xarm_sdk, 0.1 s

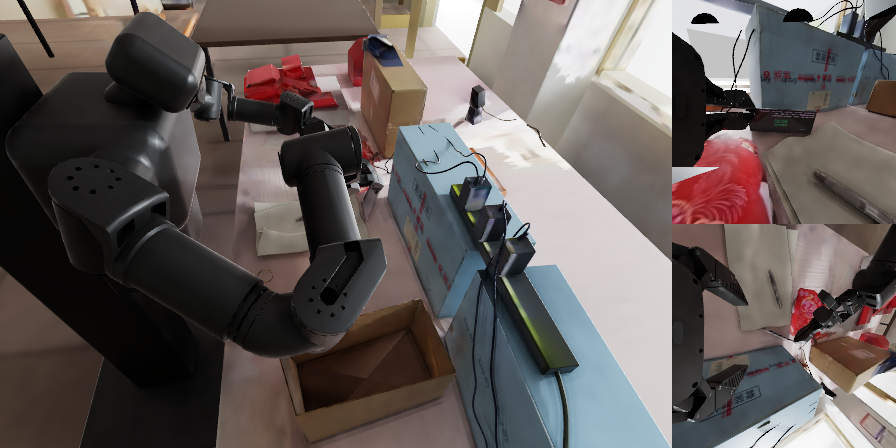R 407 56 189, 39 49 -78, 92 -15 37, 108. L 515 282 68, 75 -55 -36, -34 15 -93, 6. Camera 242 -593 788, 12 68 -72, 98 -17 0
right.set_servo_cartesian([407.1, 56.0, 188.7, 154.5, -30.7, 94.5])
right.set_gripper_position(850)
left.set_servo_cartesian([514.6, 282.1, 68.3, -111.5, -4.4, -124.1])
left.set_gripper_position(48)

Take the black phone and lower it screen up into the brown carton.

right.set_servo_cartesian([407.1, 55.9, 188.6, 154.5, -30.7, 94.5])
left.set_servo_cartesian([514.2, 283.3, 66.2, -111.6, -4.0, -124.1])
left.set_gripper_position(202)
